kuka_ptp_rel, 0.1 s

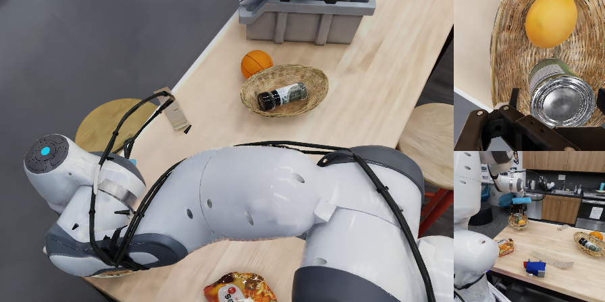R joints 12 16 11 -111 -3 128 -29, 567 228 85, 0 0 -100, -80 60 0, 88. Camera 148 269 997, 36 -35 -87, -70 -72 0

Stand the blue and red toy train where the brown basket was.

PTP_REL {A1 -0.03, A2 -0.56, A3 0.06, A4 0.22, A5 0.15, A6 -0.75, A7 -0.07}
GRIP(87.7)
